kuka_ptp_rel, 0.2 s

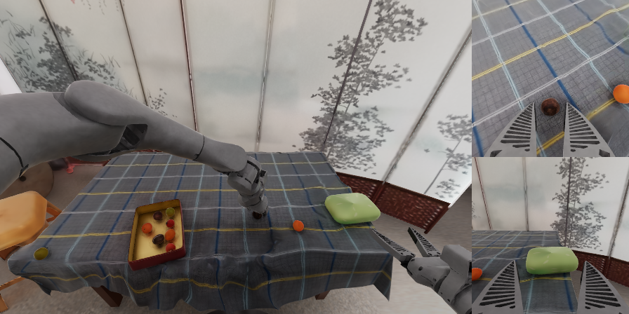R joints -94 -7 39 -113 23 -3 32, 405 -497 133, 97 0 -26, 0 -100 0, 119. L joints -42 10 125 -84 -136 19 35, 561 -85 47, 37 -21 -91, -50 -87 0, 56. Base. Camera 48 23 675, 82 -3 -57, -2 -100 2

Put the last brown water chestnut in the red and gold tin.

L: PTP_REL {A1 1.43, A2 -1.48, A3 0.31, A4 3.16, A5 0.62, A6 0.45, A7 -1.30}
L: GRIP(56.6)
